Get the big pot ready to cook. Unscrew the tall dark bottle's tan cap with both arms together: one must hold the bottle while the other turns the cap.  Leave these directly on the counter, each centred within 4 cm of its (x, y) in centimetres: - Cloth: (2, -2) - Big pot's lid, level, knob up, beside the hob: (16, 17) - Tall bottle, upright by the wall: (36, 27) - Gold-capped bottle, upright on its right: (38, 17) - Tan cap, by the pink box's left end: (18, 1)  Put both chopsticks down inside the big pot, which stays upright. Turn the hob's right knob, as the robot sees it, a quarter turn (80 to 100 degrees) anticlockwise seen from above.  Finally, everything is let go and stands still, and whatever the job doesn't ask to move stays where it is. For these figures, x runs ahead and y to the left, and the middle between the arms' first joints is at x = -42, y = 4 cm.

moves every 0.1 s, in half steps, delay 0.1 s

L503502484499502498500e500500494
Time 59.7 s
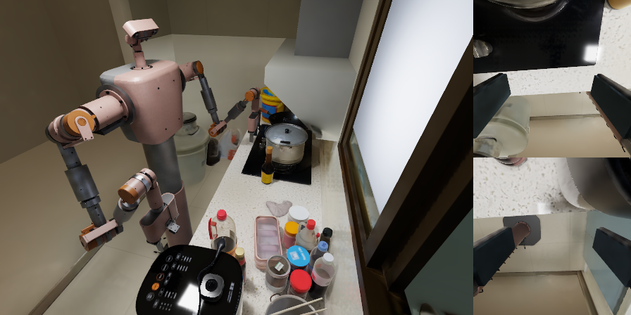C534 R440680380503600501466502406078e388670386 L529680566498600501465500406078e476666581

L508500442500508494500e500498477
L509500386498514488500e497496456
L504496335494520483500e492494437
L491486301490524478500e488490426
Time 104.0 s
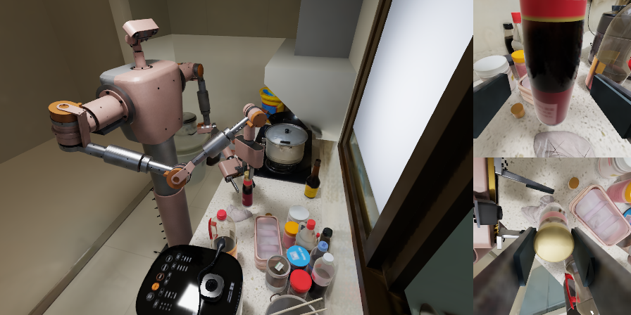C534 R514657445500600500563500422032e454625411 L515681444540532414409500458077e462673589

L505498490
hold
hold
hold
L500500500500500500460
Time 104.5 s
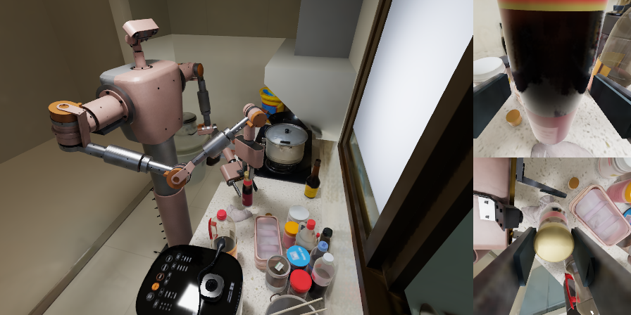C534 R514657445500600500563500422032e454625411 L515681443540532414409500458077e463673586

L500500500500500500460
L500500500500500500460
L500500500500500500460
L500500500500500500460
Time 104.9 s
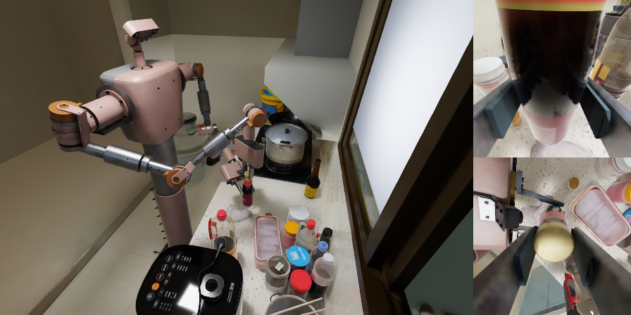C534 R514657445500600500563500422032e454625411 L515681443540532414409499458049e463673586

L500500500500500500460
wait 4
R500500500500500500523
R500500500500500500523
R500500500500500500515
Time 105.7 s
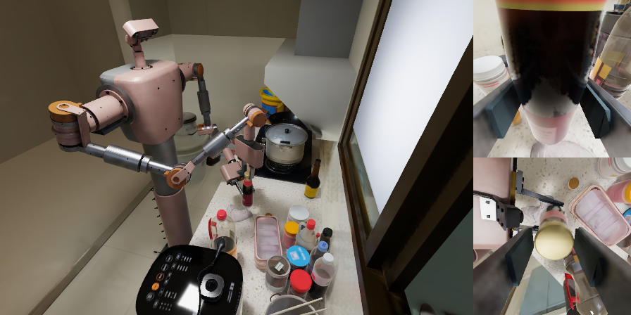C534 R514657445500600500563500422054e454625411 L516683444540533415409500457049e463673586

L499494498
L499496498
hold
R500490500504500494500
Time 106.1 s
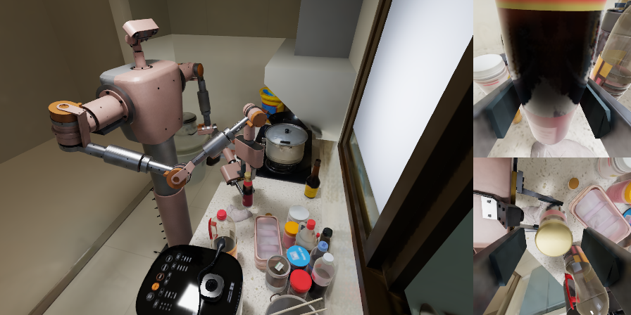C534 R514657445500600500563500422054e453626410 L515682443540533414409500458049e463673586

R503478501509500488500
R504468494513506483500
R504462488516512479500
R505468479514518480500
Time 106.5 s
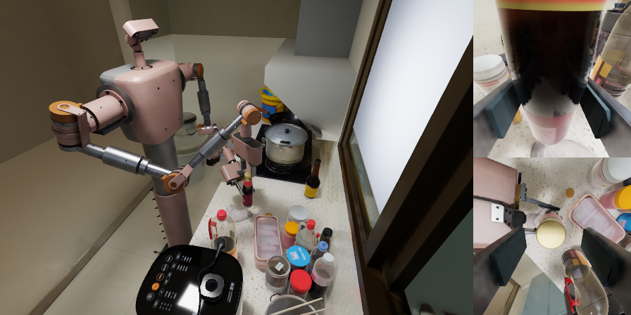C534 R515649443514599509558499418054e451629406 L515682443540533414409500458049e463673586

R505474473510524481500
R505476468508526482500
R507478468508526482500
R506478470508526482500
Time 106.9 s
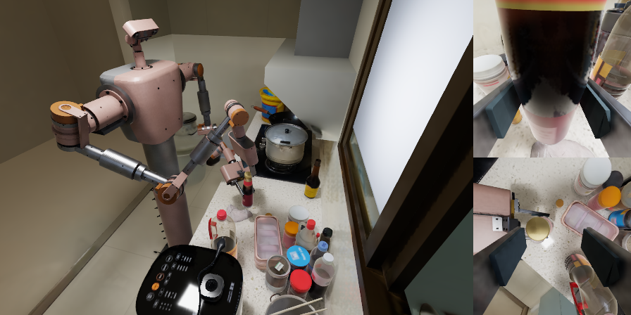C534 R516645438526596512543499410054e448634403 L515682443540533414409500458049e463673586

R506478470509524484500
R506482475508520486500
R504486482505516490500
R501494491502508495500
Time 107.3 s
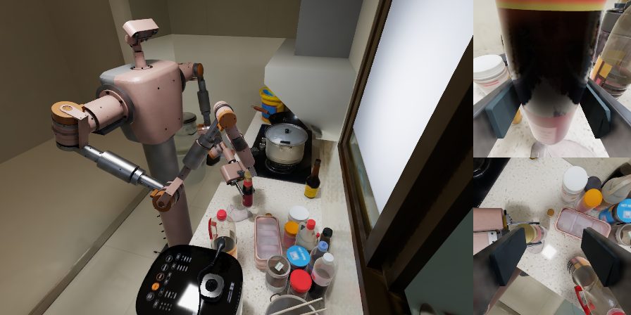C534 R517641433538592512528500404055e445637401 L515682443540533414409500458049e463673586

hold
hold
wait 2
L511502500e504498499
L535508502500492500490e508496493
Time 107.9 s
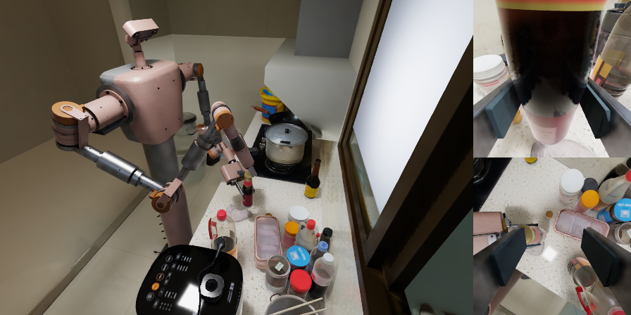C534 R517641433538592512528501404055e445638401 L516682443540532414409500458049e464672585

L570518506502484499490e515494484
L600524512505478496490e521490475
L626526518504472494490e524488468
L643526524506468494490e529484462
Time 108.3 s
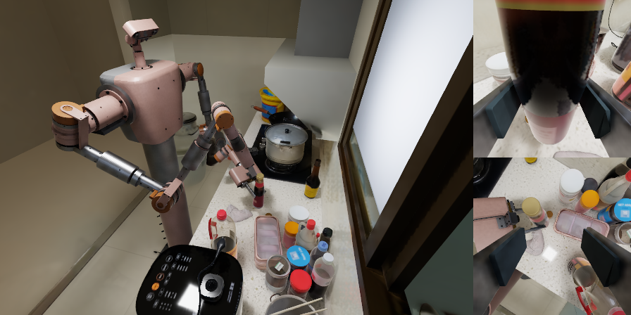C534 R517641433538592512528501404055e445638401 L536686446553533422417501444049e468670581

L654526531506466494490e533480456
L654522537504466492490e534476453
L649522541502466493490e536474453
L639522543501468496490e535470451
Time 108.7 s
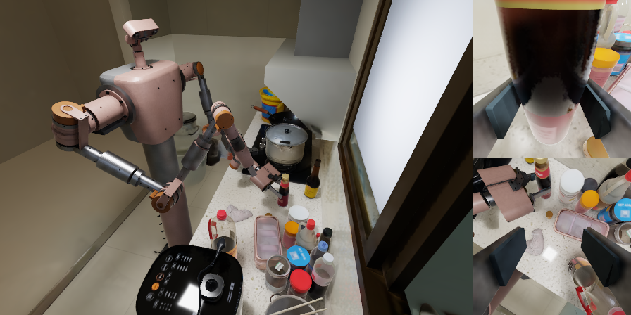C534 R517641433538592512528501404055e445638401 L571692455574531441437505423049e475665571

L626522541501470497490e533468450
L608524539499474498490e533466450
L588524532500478500490e530466455
L572526527501482502490e527466456
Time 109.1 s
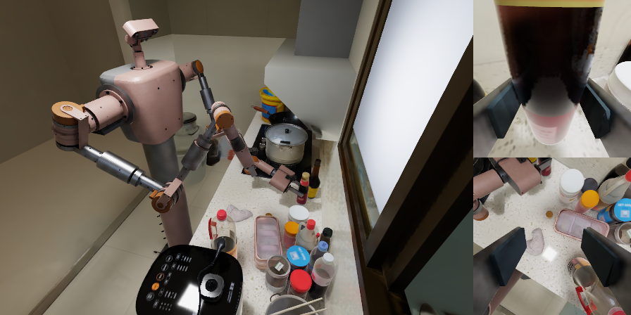C534 R517641433538592512528501404055e445638401 L590697462583531454451503413049e480660563

L554524521499486503490e522468462
L539522513499488503490e518472468
L527520509499492503490e516476473
L517516505499496503490e510482481
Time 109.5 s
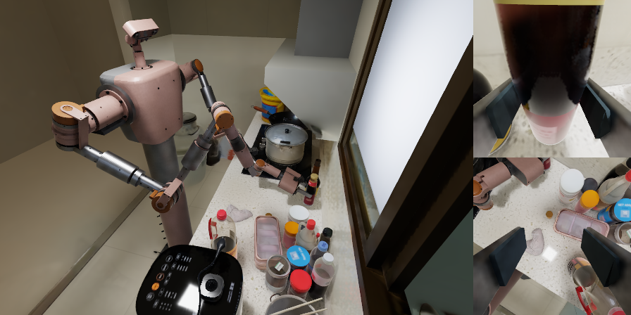C534 R517641433538592512528501404055e445638401 L599703464586532460458500409049e485654556

L510510503e506490487
L505502502e502496495
hold
hold
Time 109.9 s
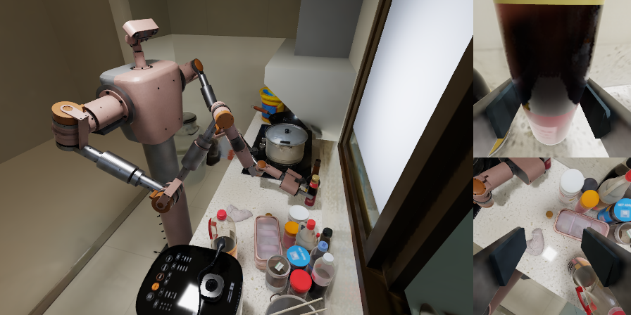C534 R517641433538592512528501404055e445638401 L599703464586533460458499409049e486652554

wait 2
L500508500e505494496
L499526498e518482491
L500536500e527472488
L501526504e524476489
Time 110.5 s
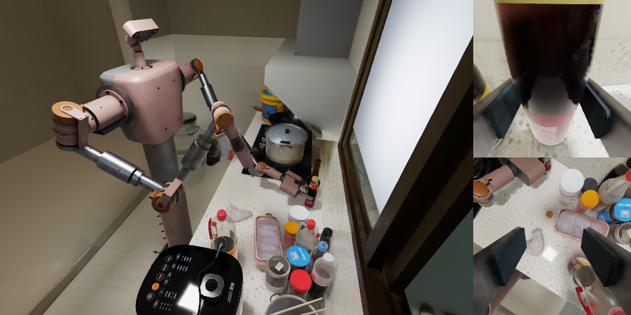C534 R517641433538592512528501404055e445638401 L599708465586533461459498409049e488650553

L503512503e511488494
L501504502
hold
hold
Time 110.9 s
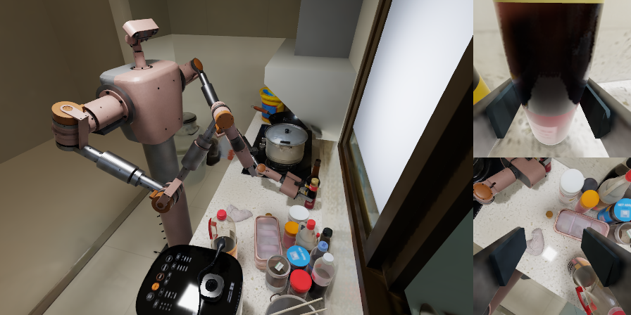C534 R517641433538592512528501404055e445638401 L600709465586532461459500409049e490648552

hold
hold
L501502502500498500516
L500500500500498500516
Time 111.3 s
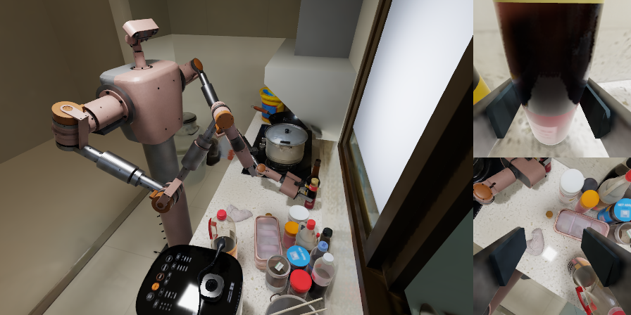C534 R517641433538592512528501404055e445638401 L600709465586532461459499409055e490648552

L500500500500500500509
hold
hold
hold
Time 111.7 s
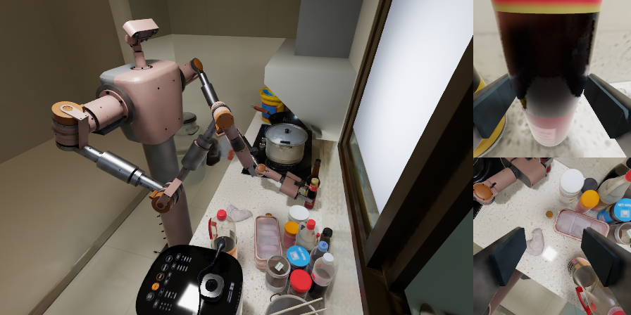C534 R517641433538592512528501404055e445638401 L599707464587532461459501409065e485652553

L484486508
L467472514
L449452525495496504500
L437440532496496508500
L441426530494494513500e436546536
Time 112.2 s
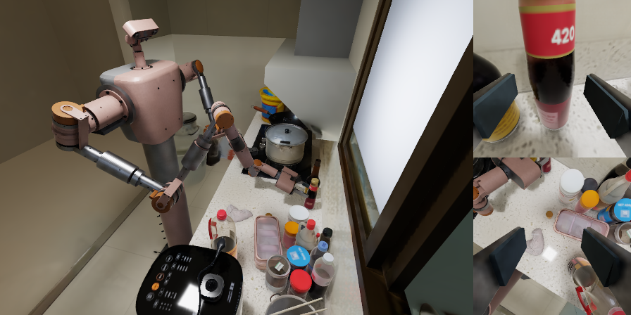C534 R517641433538592512528501404055e445638401 L591698468586533462458505409065e475660558

L446420526495492517500e483526542
L448416521502494516500
L451410518502494518500
L454410519502492518500e527494509
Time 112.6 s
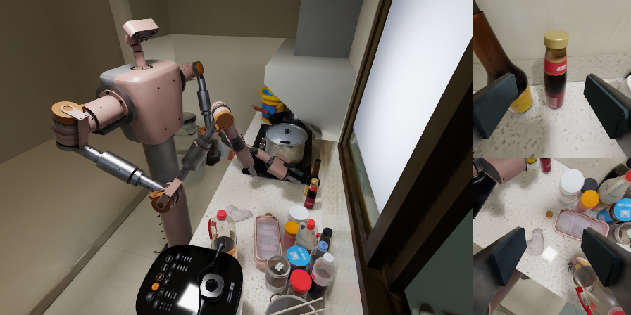C534 R517641433538592512528501404055e445638401 L581681475583545468463501407065e469665561

L454410519502492516500e545486511
L454410521505496515500
L454408521504494516500
L454410519504494516500e546468479
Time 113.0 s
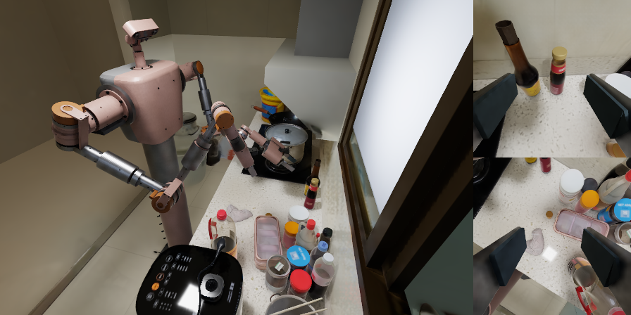C534 R517641433538592512528501404055e445638401 L571664480579556474469500405065e474662560

L454412519504494516500e562460484
L466426517504496511500
L474440511503496508500
L486468503e530480495
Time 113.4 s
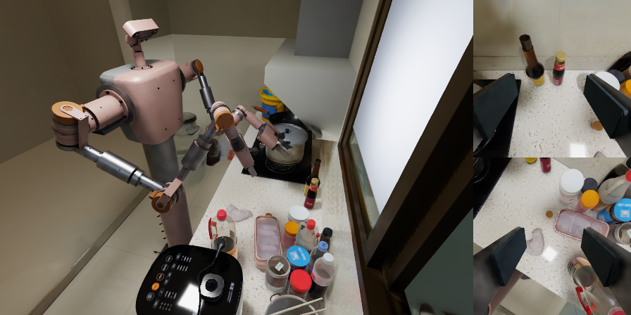C534 R517641433538592512528501404055e445638401 L563649483574564479472501404065e482656556

L496490499e525490510
hold
hold
hold
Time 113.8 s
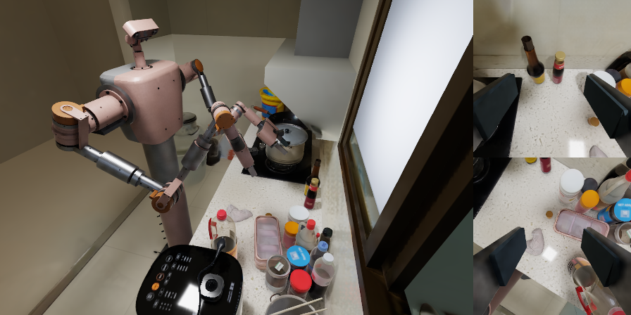C534 R517641433538592512528501404055e445638401 L562647483573565479472500404065e484655556

hold
L508502516499498503500e499504504
L528504564498488505500e493512515
L547510628498476505500e485522529
L556516682498466507500e478530540
L550522720499460509500e474532546
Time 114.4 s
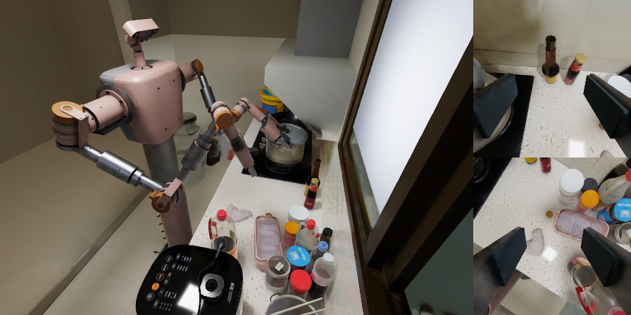C534 R517641433538592512528501404055e445638401 L571649506573567489486498401065e482658560

L534524734501458508500e470532547
L513524721500462506500e472530544
L497520680499468504500e475522537
L493512615501478504500e484514521
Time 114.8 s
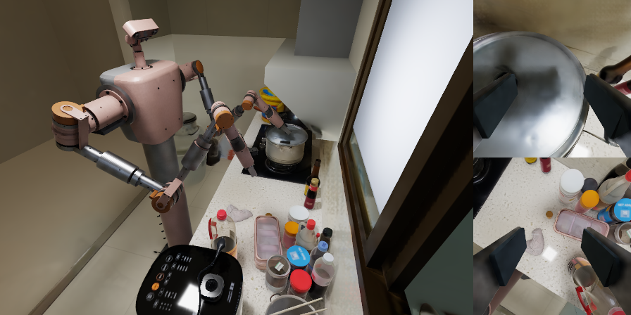C534 R517641433538592512528501404055e445638401 L575653554570571511515500401065e477663568

L497504546501492502500e495504508
L499502509
hold
hold
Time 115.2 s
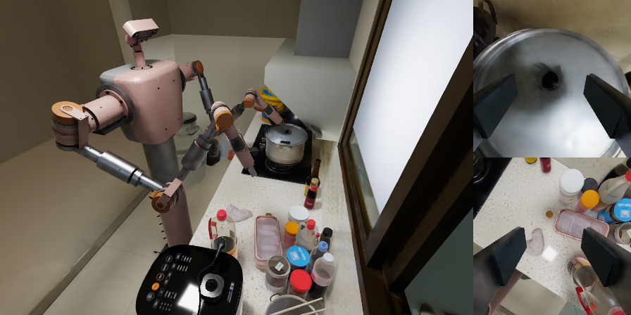C534 R517641433538592512528501404055e445638401 L574654557569571512517500402065e475665571

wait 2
L512516504e496504508
L533552509e487512524
L535562513e486512526
L516534509e492506514
L503508503
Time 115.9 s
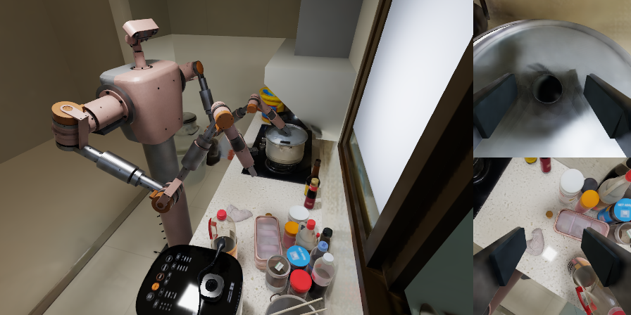C534 R517641433538592512528501404055e445638401 L579663558569571512517500401065e474666573

hold
hold
hold
L500500500500500500460
L500500500500500500460
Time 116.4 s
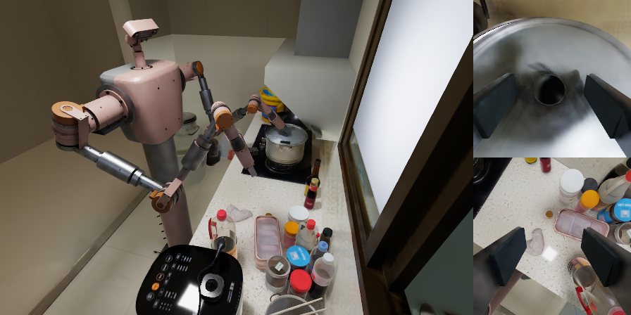C534 R517641433538592512528501404055e445638401 L580662558569571512517500401044e473666574

L500500500500500500460
L500500500500500500471
L500500500500500500474
L500500500500500500474
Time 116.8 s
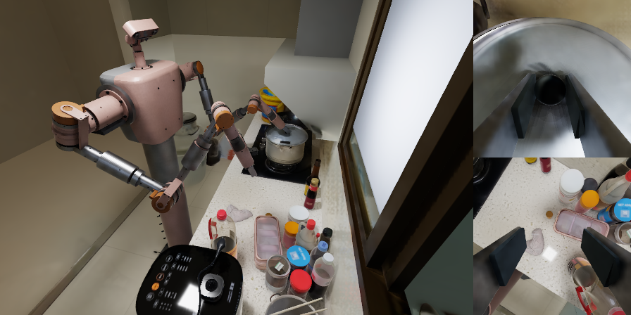C534 R517641433538592512528501404055e445638401 L580662559569571512517500401027e475666574

L500500500500500500474
L499480498
L499460496
L497436492e557476517
L499418492e571466521
L502426495
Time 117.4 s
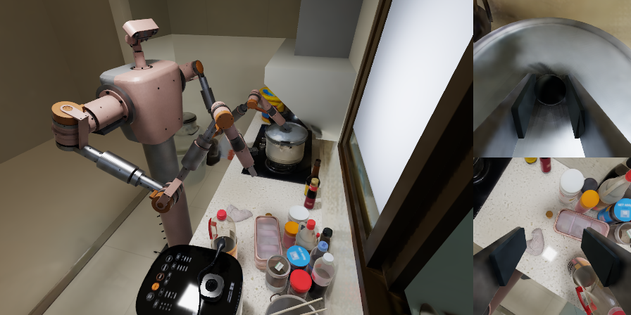C534 R517641433538592512528501404055e445638401 L578652558568572512517500402027e481662574

L502442495
L501470496e526484507
L501490497e514494514
L501496502
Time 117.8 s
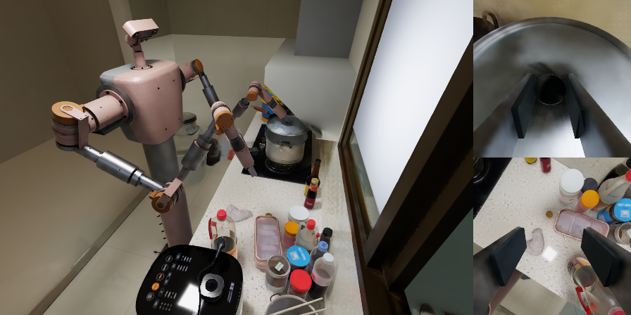C534 R517641433538592512528501404055e445638401 L579645556568572512517500401027e488658575

hold
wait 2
L503496478499508498490e503498501
L501486415500526494490e513492502
L490476338499550492490e524484502
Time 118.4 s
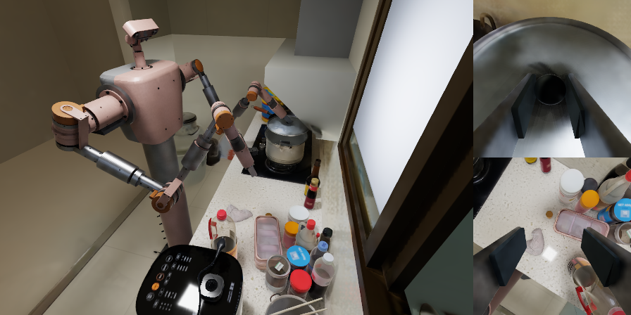C534 R517641433538592512528501404055e445638401 L579643544572570502504499400027e491656576

L464478283500568494490e535476502
L426492261501574496490e537472503
L390510274502574499490e536472504
L370528313506570504490e531474504
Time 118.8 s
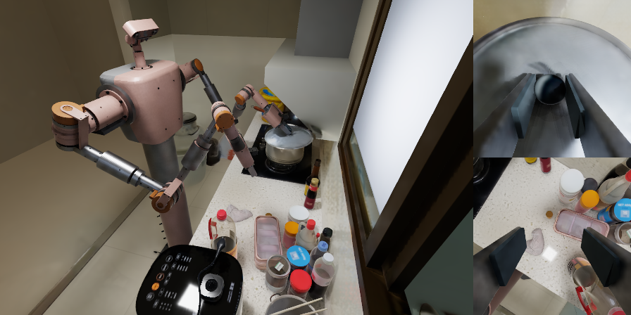C534 R517641433538592512528501404055e445638401 L561643496563569465452499412027e497652576

L381536367506554506490e524480502
L421526424506532504490e515488501
L469512473503512501490e506494500
L496502495
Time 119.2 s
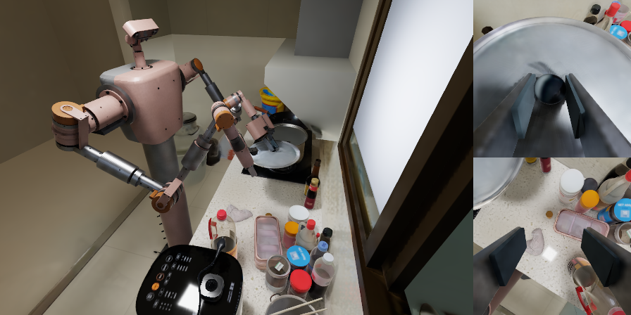C534 R517641433538592512528501404055e445638401 L547647482553572455435500424027e500650576

hold
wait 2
L506516498500496500490e494506502
L523560494499488503490e478522510
L541620489497480503490e457540518
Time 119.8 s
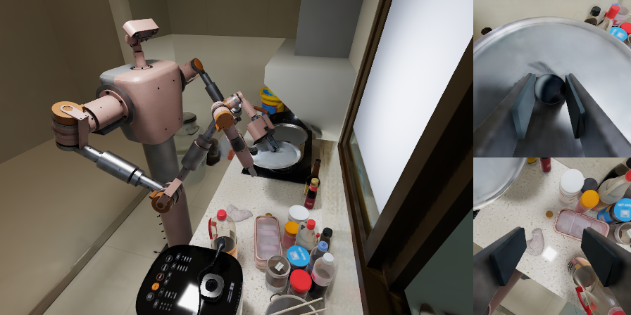C534 R517641433538592512528501404055e445638401 L551655481556571457441497420027e496653578

L543672495497476503490e439554526
L530708506500478500490e428560530
L508724516506484498490e424556532
L484712521508492499490e427548529
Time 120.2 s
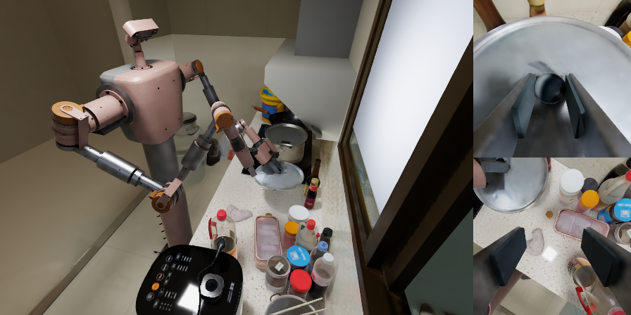C534 R517641433538592512528501404055e445638401 L557691482562570464453497412027e486662583

L470674522506498500490e441536524
L472610517e461522516
L486544507e485508505
L496508501
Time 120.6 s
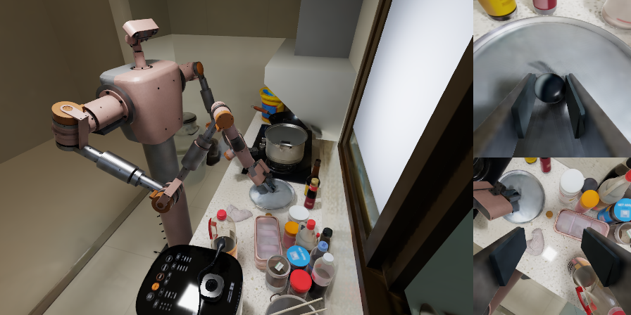C534 R517641433538592512528501404055e445638401 L552716485562571467453499412027e476667587

hold
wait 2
L502510499e501500497
L502528499e497502497
L500534500e494502496
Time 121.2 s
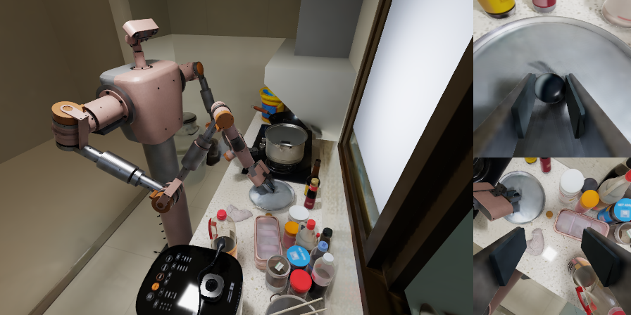C534 R517641433538592512528501404055e445638401 L552718485562571467453499412027e476668587

L498518501e497502497
L498506501
hold
hold
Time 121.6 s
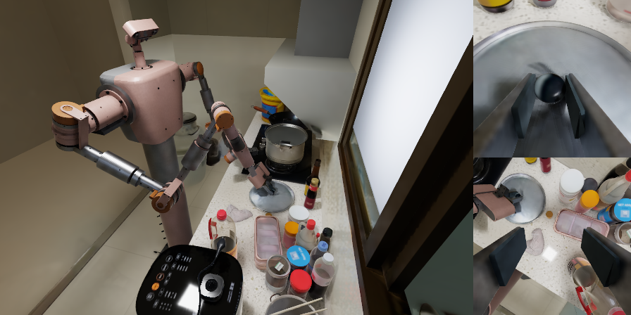C534 R517641433538592512528501404055e445638401 L552720485562571466453499412031e476668587

hold
L498502501503502501524
L500502500503502501524
L500500500500500500515
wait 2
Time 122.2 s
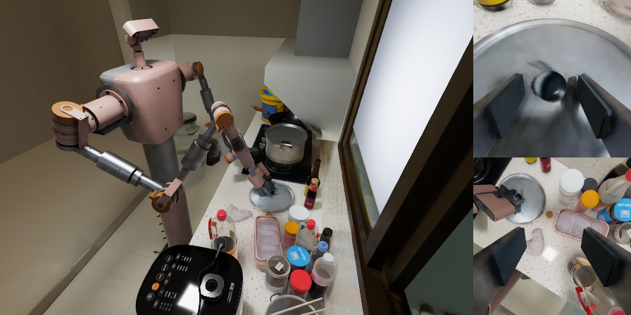C534 R517641433538592512528501404055e445638401 L552720485562571467453500412050e476668587

hold
L498476501
L495450504
L479422501503506501500
L468406501505514502500e499500504
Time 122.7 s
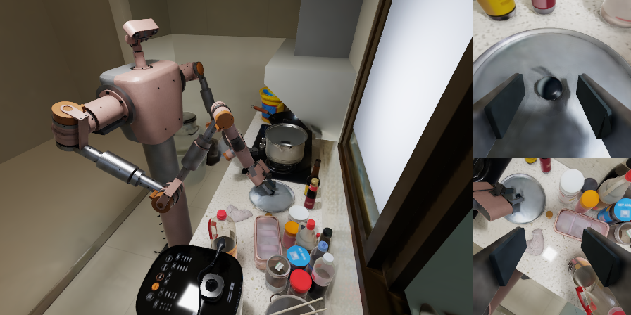C534 R517641433538592512528501404055e445638401 L549708485560572466449502414050e477667588

L457418494506524504500e499500504
L448436491506528506500
L443446491508532505500
L446446492508534505500
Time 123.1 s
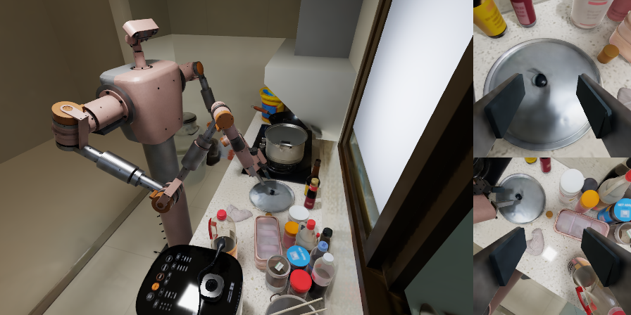C534 R517641433538592512528501404055e445638401 L540696484551576459434504425050e479666589

L446448492510532505500e511494490
L445448490510532505500e504496477
L445448488509532507500
L447448489509532507500
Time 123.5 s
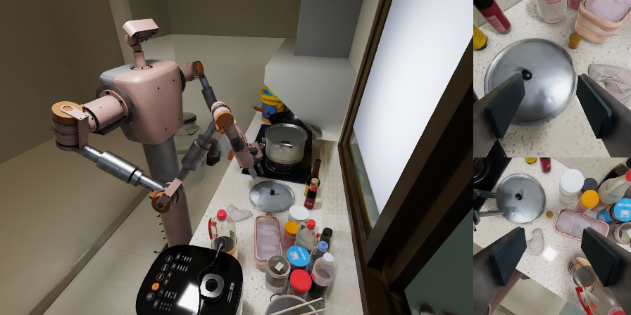C534 R517641433538592512528501404055e445638401 L528686482536582455417506445050e484663587

L448446491510532505500e521484469
L446446492510534505500e516486462
L445446488508532505500
L447446489510532505500
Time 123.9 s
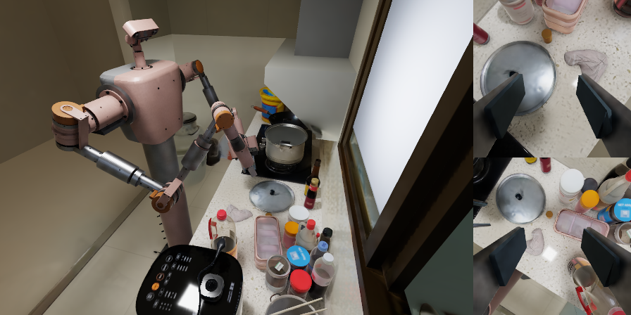C534 R517641433538592512528501404055e445638401 L516676481522587455406506467050e490659581

L447448489510534505500
L447448489510534505500
L445446490510534505500
L445446490510534505500
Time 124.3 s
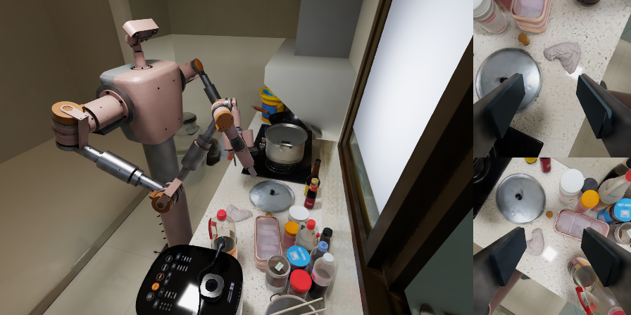C534 R517641433538592512528501404055e445638401 L505665479507591459400504493050e496652572

L448448491510532505500
L448448491510532505500
L457456492508526504500
L466466493506520504500
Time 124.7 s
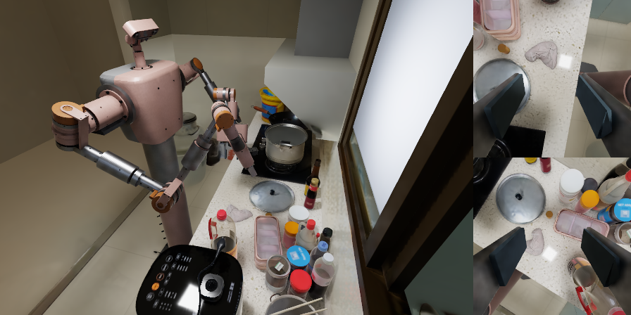C534 R517641433538592512528501404055e445638401 L493655477494594466402500517050e501644562

L483482495503512501500e520474491
L497494499e517484505
hold
hold
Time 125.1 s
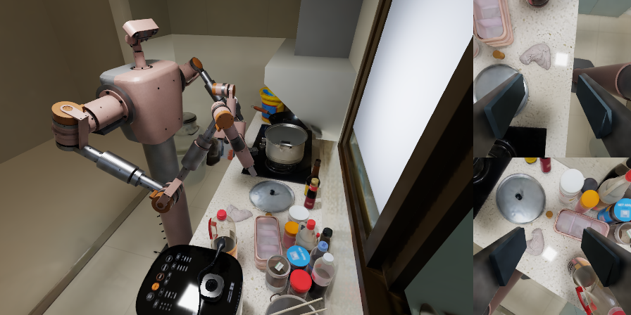C534 R517641433538592512528501404055e445638400 L492653477492594466402499521050e503641560

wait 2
R506502494e501500496
R522506473e500498489
R543514444500502500500e501494478
R560524414503504501500e499492468
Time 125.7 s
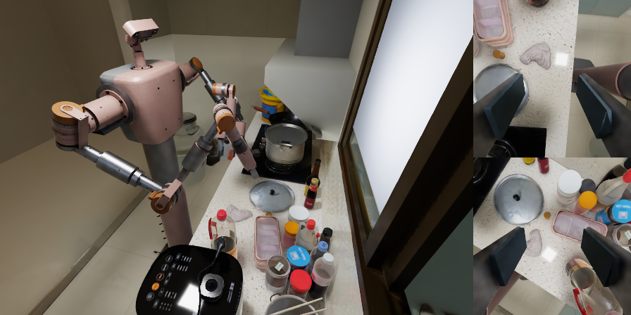C534 R522643427538592512528501404055e445637398 L492653477492594466402499521050e503640560

R570534387503506501500e499488458
R573544361503508501500e499484451
R570552341503508501500e497482446
R560562325503508501500e496478442
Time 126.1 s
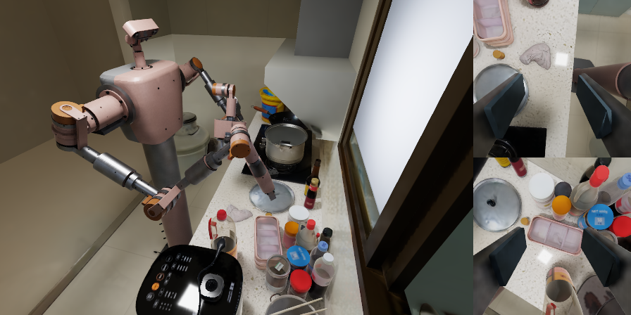C534 R537652400539591512525502403055e444635389 L492653477492594466402499521050e503640560

R545570315501508502500e493476441
R528578313501508502500e491476440
R513582319501506502500e489476440
R497582333e488474443
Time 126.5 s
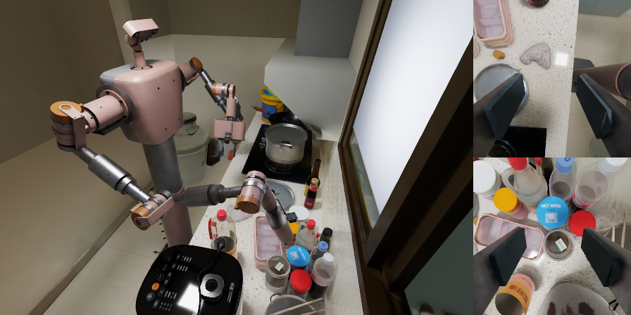C534 R545668362539592510522501403055e442630377 L492653477492594466402499521050e503640560

R484580352e485478448
R477574374502504499500e483480453
R471568398e483486459
R474556422500500500500e486488467
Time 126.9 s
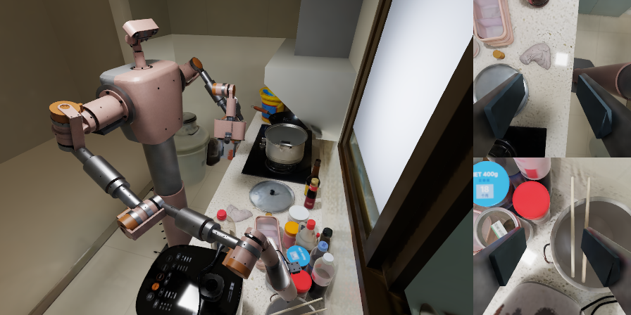C534 R541683335539591510521501402055e440625367 L492653477492594466402499521050e503640560

R478540446e489490476
R487522471e493496486
R496508489e496500495
hold
